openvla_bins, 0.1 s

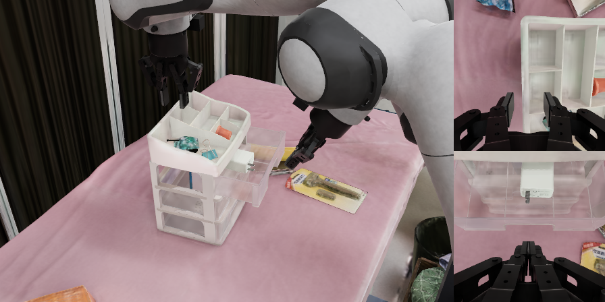R 135 18 985, -46 62 63, 34 -53 77, 1. L -110 -111 1021, 3 81 58, 94 18 -30, 34. Camera 760, -1 -82 -57

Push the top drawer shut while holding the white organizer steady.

128 128 128 128 128 128 0 128 129 129 128 128 128 103
